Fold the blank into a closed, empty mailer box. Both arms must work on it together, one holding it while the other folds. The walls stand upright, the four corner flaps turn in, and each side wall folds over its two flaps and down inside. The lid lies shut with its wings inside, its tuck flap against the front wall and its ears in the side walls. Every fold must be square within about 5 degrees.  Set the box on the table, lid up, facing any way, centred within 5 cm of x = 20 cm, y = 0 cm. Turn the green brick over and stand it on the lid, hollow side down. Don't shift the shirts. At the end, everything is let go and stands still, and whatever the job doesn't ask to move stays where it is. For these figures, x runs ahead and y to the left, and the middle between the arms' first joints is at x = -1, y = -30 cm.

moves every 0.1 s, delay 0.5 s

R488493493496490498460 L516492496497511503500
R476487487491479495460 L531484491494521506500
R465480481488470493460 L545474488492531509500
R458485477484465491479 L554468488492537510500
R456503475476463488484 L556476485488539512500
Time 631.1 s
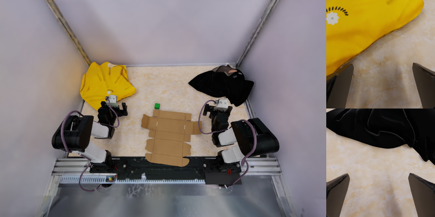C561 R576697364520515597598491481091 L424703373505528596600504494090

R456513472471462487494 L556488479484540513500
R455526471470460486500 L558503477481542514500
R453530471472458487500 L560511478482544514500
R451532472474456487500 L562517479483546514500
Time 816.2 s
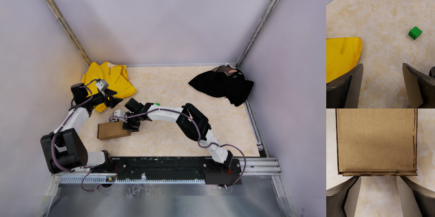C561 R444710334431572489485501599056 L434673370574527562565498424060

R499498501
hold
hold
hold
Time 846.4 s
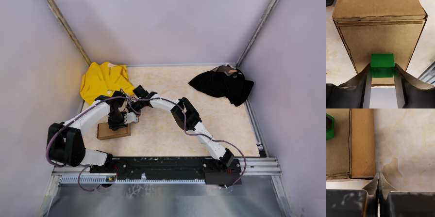C561 R439714349418547466491547588000 L427701331498600496517496401031

R498491496
R498491496
R497492499
R497492499
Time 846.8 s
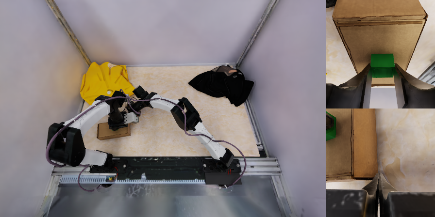C561 R439714349418547466491547588000 L427701331498600496517496401031

R497494499
R498496499
R499497498
R499498498
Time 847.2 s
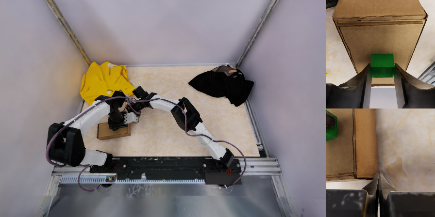C561 R439713348419548468492546588000 L427701331498600496517496401031

R499498498
hold
hold
hold
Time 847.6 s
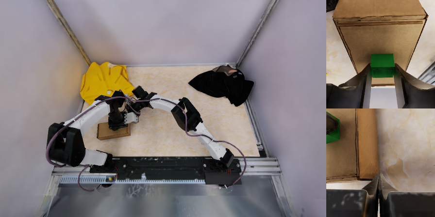C561 R438712348418548468492545589000 L427701331498600496517496401031

hold
hold
hold
R501500498
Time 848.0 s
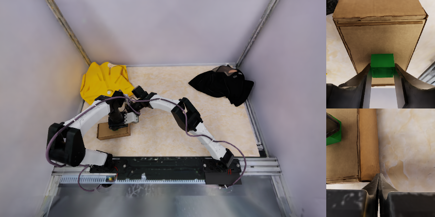C561 R438712348418548468491544589000 L427701331498600496517496401031

R501500497
R501500497
R501501497
R502499502
R502498507
R502497510
R502497510
R503503513
R506511515500501497500
R507514517500501497500
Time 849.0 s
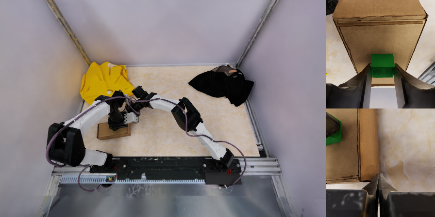C561 R438711348418548469491544589000 L427701331498600496517496401031

R506518518500501497500
R508524518499502496500
R509529517499502495500
R511531515499503494500
